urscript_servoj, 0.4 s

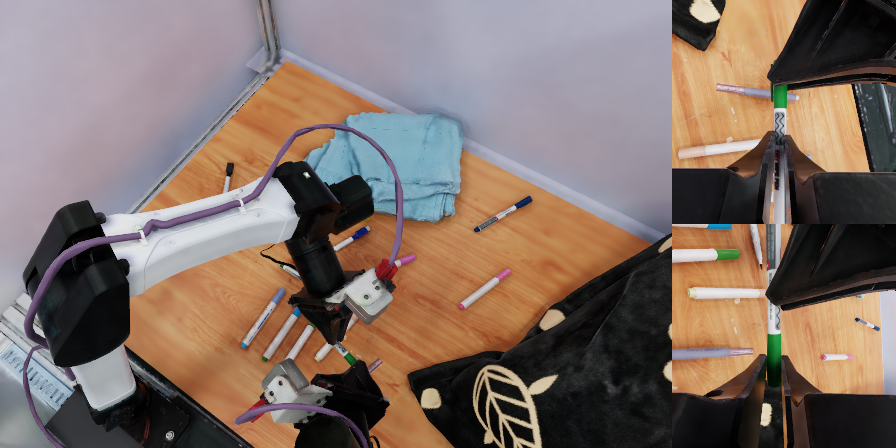R joints 68 85 45 5 22 -37, 225 25 128, 63 56 -54, 73 -18 66, 10. L joints -23 110 86 -74 53 76, 248 72 133, -40 -71 -58, -91 24 34, 9. Camera 148 2 772, 36 24 -90, 54 -84 -1
servoj([1.1834, 1.4910, 0.7891, 0.0932, 0.3897, -0.6530]) # right
rq_move(225) # right
servoj([-0.4009, 1.9169, 1.4941, -1.2835, 0.9336, 1.3245]) # left
rq_move(229) # left

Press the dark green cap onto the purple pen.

servoj([1.1837, 1.4910, 0.7847, 0.0963, 0.3905, -0.6544]) # right
rq_move(162) # right
servoj([-0.4017, 1.9222, 1.4941, -1.2836, 0.9365, 1.3245]) # left
rq_move(255) # left
